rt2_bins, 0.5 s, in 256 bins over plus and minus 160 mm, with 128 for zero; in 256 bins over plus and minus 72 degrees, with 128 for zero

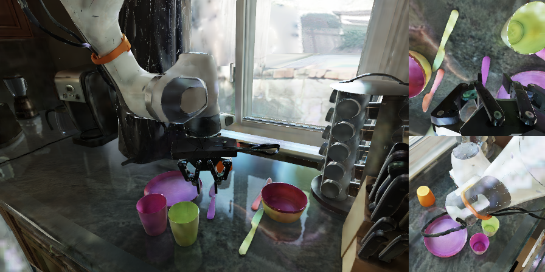R 406 -124 86, -1 -6 -100, -42 91 -5, 43. Camera -12 -356 457, 80 45 -41, 47 -88 -4

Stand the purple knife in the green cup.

0 129 127 97 128 128 127 157
